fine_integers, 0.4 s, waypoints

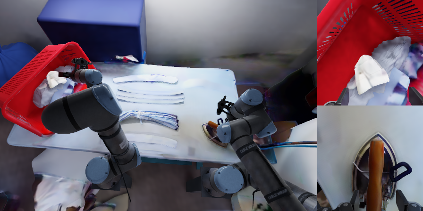R 295 -342 170, 0 0 -100, 91 -42 0, 57. L 525 609 222, 36 77 -52, 41 -63 -66, 87. Camera -90 32 1072, 47 1 -88, 6 -100 2
29512,-34190,17021,26410,16959,63,5685,52541,60851,22216,-21733,-2829,-6609,8673

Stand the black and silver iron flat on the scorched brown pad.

28154,-35530,16505,26549,16779,-26,5706,52542,60858,22234,-21732,-2822,-6600,8715
